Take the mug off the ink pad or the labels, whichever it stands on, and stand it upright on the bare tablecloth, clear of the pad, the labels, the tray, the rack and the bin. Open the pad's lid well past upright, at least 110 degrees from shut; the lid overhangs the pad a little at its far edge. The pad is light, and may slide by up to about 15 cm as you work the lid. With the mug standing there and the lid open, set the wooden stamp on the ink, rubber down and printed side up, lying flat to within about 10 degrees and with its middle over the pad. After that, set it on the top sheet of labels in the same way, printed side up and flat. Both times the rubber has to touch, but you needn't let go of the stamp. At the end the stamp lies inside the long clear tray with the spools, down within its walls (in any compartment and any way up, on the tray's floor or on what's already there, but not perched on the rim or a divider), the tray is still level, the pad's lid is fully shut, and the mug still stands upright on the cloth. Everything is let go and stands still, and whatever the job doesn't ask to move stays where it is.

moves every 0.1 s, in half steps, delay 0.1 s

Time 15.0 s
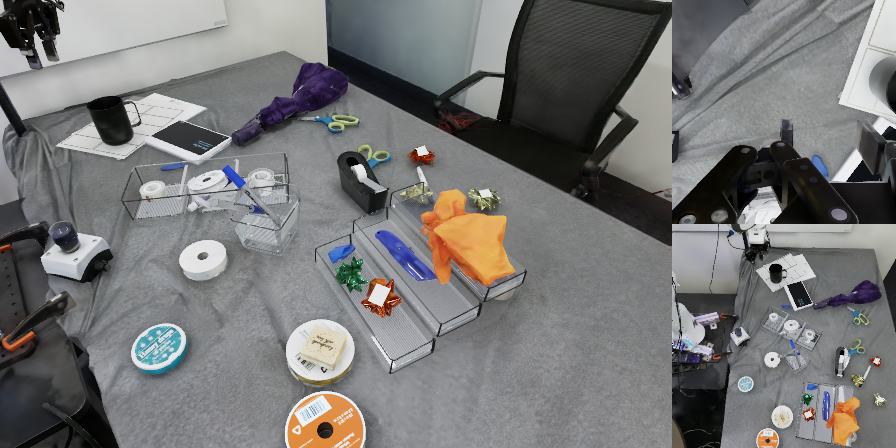C541 R353579469496600493512508599052e334461367

R487540581506528498500
R485546583506532496500
R483550589508536494500
R481562585506530496494
R484566575504524498494
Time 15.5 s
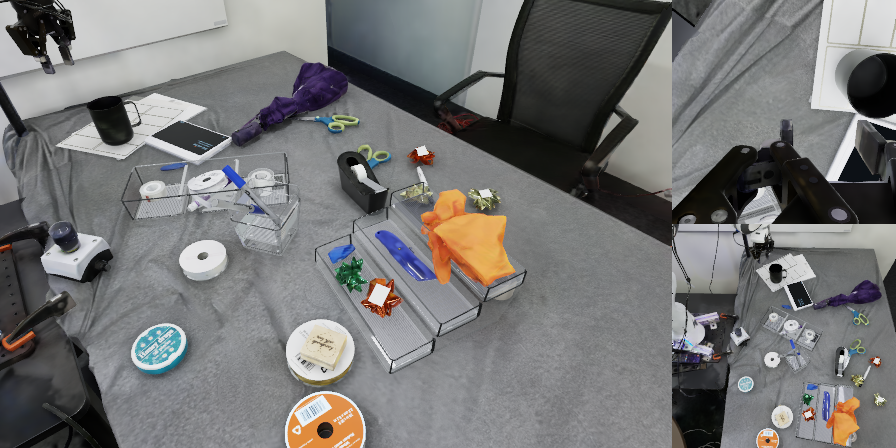C541 R351587481499600498530502595051e344465377

R490564564504518500495
R497556556502514500500
R499544546502512500500
R502536536502508500500
R500530530
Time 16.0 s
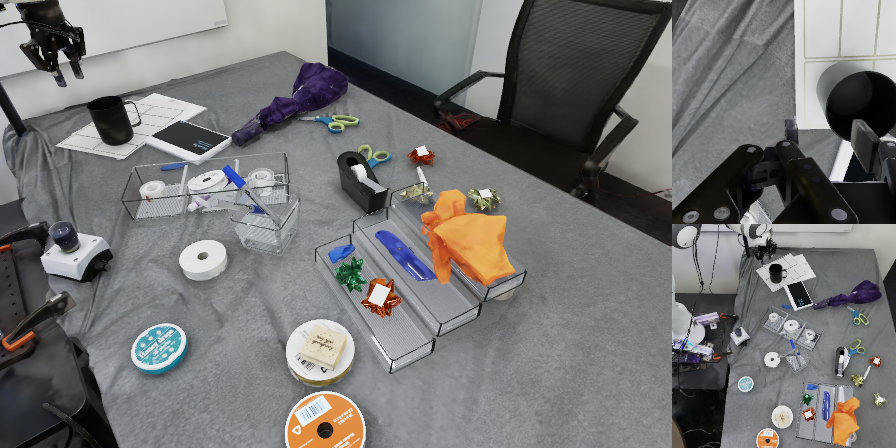C541 R349597489499600499539501592045e350470387

R503526524
R503524520
R503522518
R503520518
R503520518
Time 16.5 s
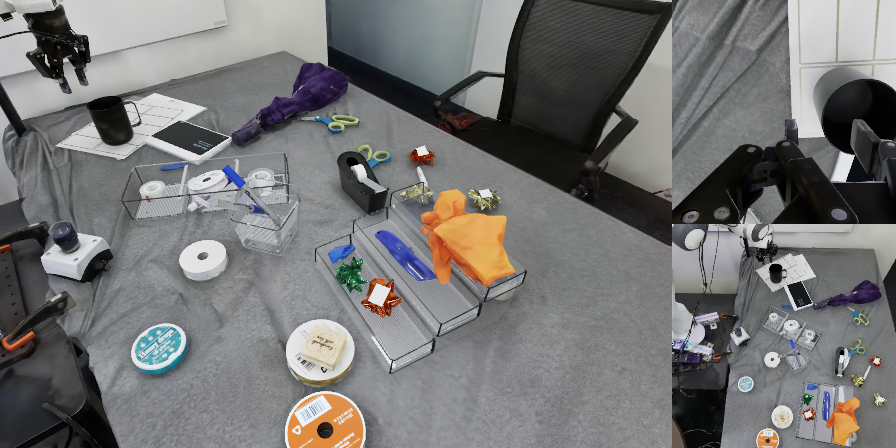C541 R348602491499600499540501592045e353473391

R503516516
R503510516
R503506514
R505502514
R505502514
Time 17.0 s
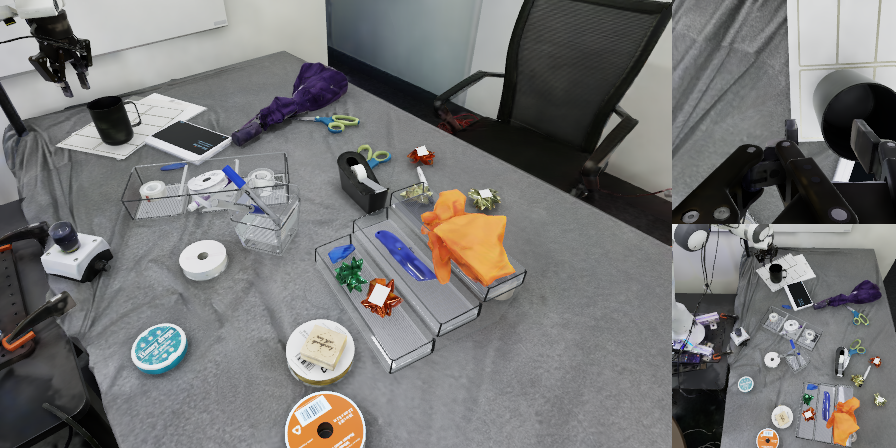C541 R348604492499600499540501592045e353474392

R505502512
R503502510
R502502508
R500502504
hold
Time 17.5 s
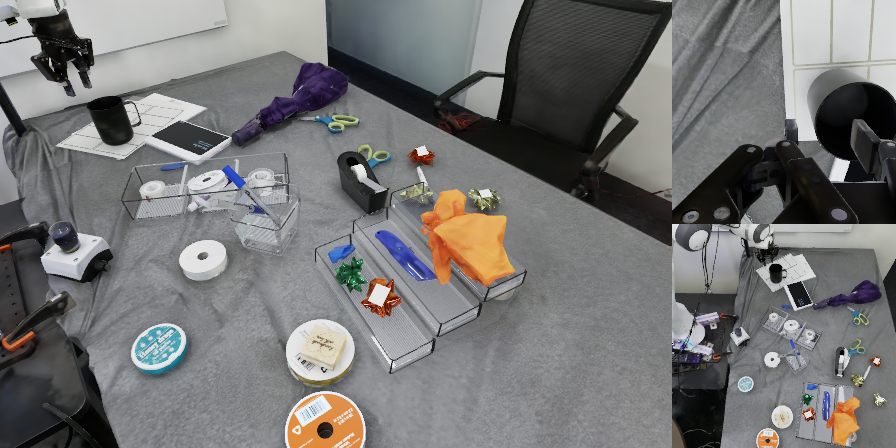C541 R349604493500600500541500591045e353475393

hold
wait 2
R508522494
R517540491
R517544491
R511550489
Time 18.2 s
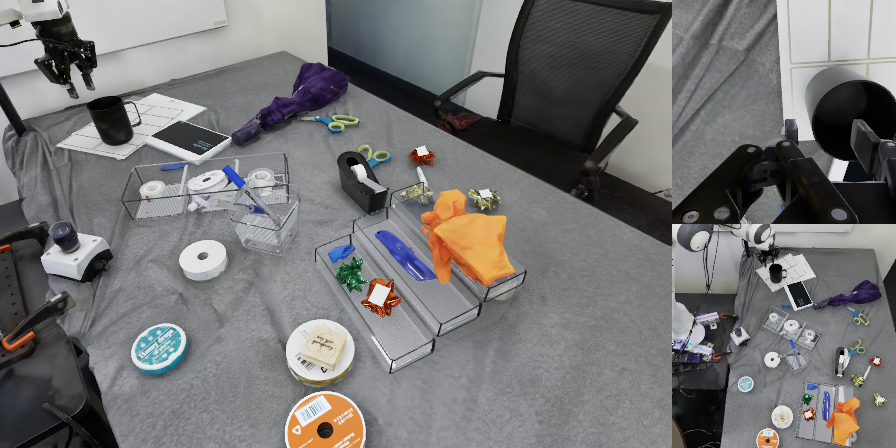C541 R350606493500600500541500591045e354476394

R505546490
R500540492
R498532492
R498526492
R498520494
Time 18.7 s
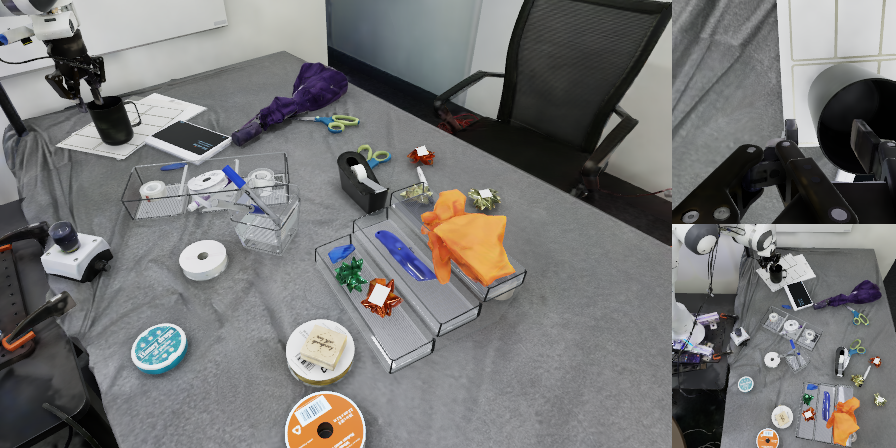C541 R352614493499600500541500591045e357479397

R498518494
R498518494
R498520494
R498518496
R498512496
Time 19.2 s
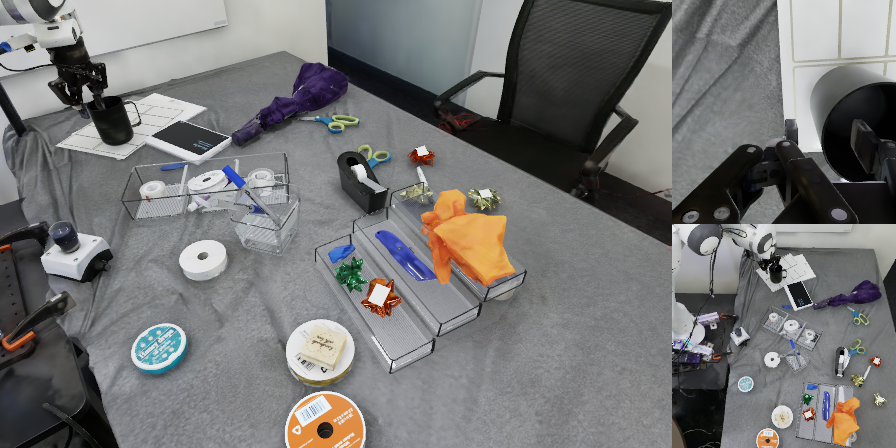C541 R352618492500600500541500591045e357481399

R498506496
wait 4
R500500496
R500500496
R500500496
R500498496
hold
hold
hold
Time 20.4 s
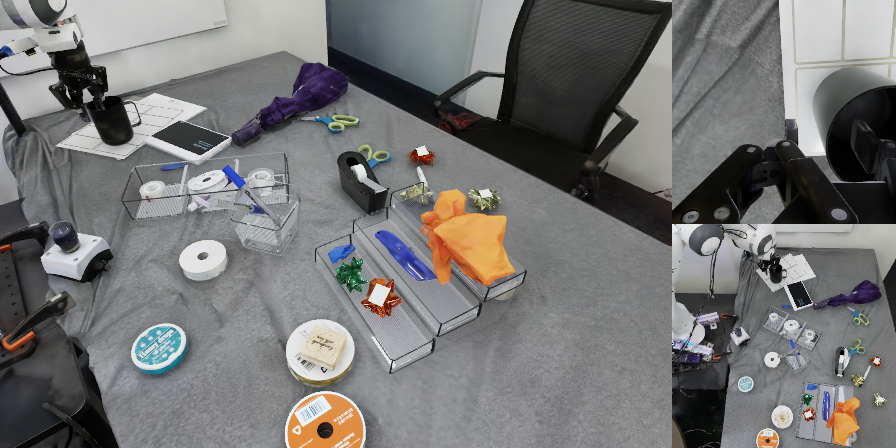C541 R351619492499600500541500591045e357481399

hold
hold
hold
hold
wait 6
R500502500500500500460
